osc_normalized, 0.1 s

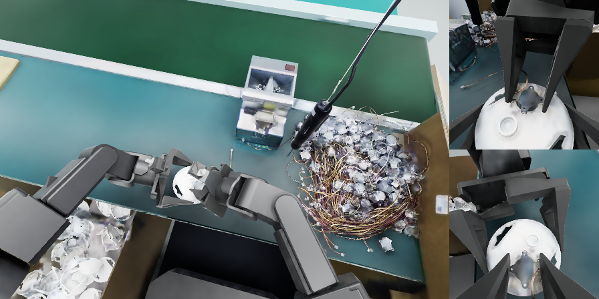R 447 126 73, 15 78 -61, 98 -19 0, 33. L 449 141 56, 8 -95 -30, -100 -8 1, 90. Camera 319 25 619, 39 10 -92, 23 -97 0

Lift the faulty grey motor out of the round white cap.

[0.001, 0.001, 0.043, 0.000, 0.000, 0.000, 0.46, 0.001, 0.002, -0.001, 0.000, 0.000, 0.000, -0.64]
